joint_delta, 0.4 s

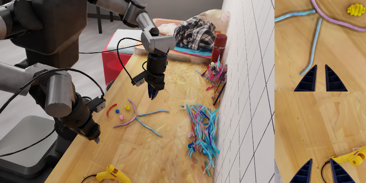R joints -31 -99 51 -118 82 -45 42, 280 -307 162, 10 32 -94, 95 -31 0, 29. L joints -66 36 -64 -75 -107 -79 -11, 396 89 89, -7 -8 -99, -77 64 0, 13. Camera 614 -822 831, -24 76 -61, 95 30 -1

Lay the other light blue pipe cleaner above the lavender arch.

R500500500500500500500499 L580715589295628539281499
